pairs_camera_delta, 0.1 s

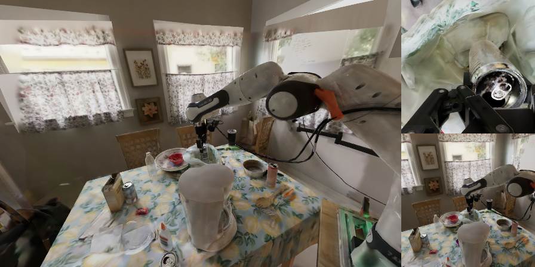R 15 102 870, 9 93 35, -29 36 -88, 57. Camera 663, -7 -93 -36

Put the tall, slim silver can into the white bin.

position x=-1 y=+38 z=+15 rotation rx=+0.5 ry=-0.5 rz=+1.2 grip=-1
